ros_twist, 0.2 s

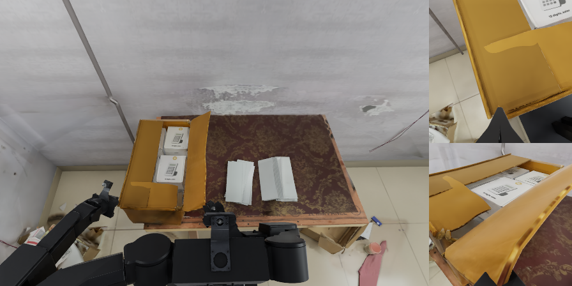R 263 60 271, 74 62 -27, 65 -76 2, 0. L 269 420 311, 58 -26 -77, -39 -92 1, 0. Camera -105 36 1309, 55 -3 -83, -2 -100 2

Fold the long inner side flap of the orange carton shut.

right_twist: {linear: {x: 0.026, y: 0.097, z: 0.071}, angular: {x: -0.21, y: 0.20, z: 0.41}}
right_gripper: {position: 0.000}
left_twist: {linear: {x: 0.004, y: 0.000, z: 0.005}, angular: {x: 0.00, y: -0.01, z: 0.00}}
left_gripper: {position: 0.000}
